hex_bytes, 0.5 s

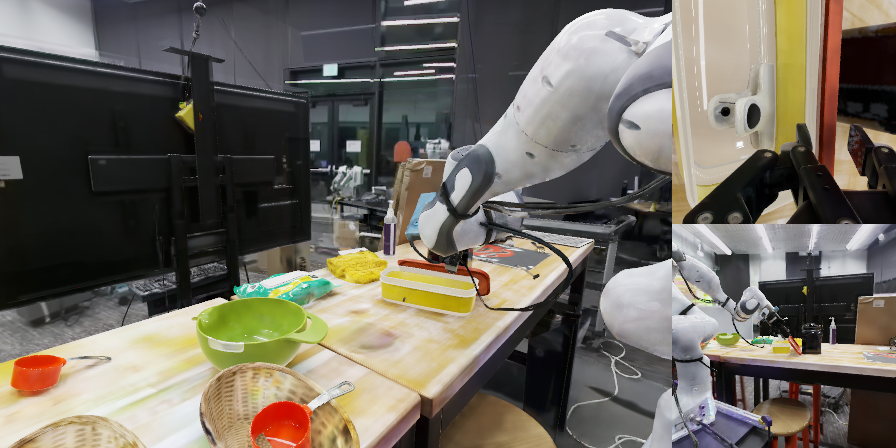R 298 260 866, 15 79 60, 40 -60 69, 34. Camera 361, 0 18 98, 100 -1 0

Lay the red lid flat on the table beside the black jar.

7FF80289F8008008009F7
